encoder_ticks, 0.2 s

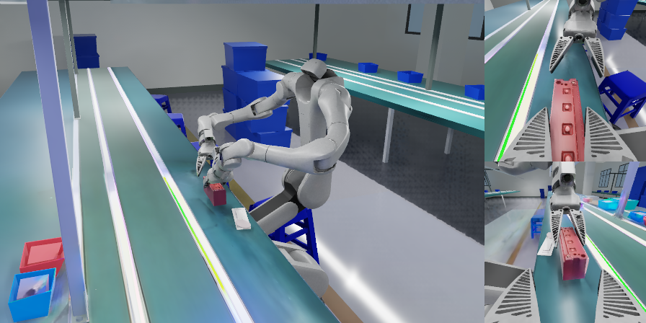R joints -93 -61 -3 -100 34 -3 70, 415 -146 103, 14 89 -44, 99 -15 0, 119. L joints 40 56 57 -112 -35 30 -52, 442 -29 99, -2 -76 -65, -100 2 1, 67. Camera 905 1630 832, -32 -88 -34, -94 34 0
991,1358,2016,905,2438,2010,2841,119,2506,2684,2696,778,1655,2390,1454,67

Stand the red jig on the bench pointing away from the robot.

1031,1363,1991,925,2431,2017,2860,119,2497,2678,2702,799,1665,2362,1420,25
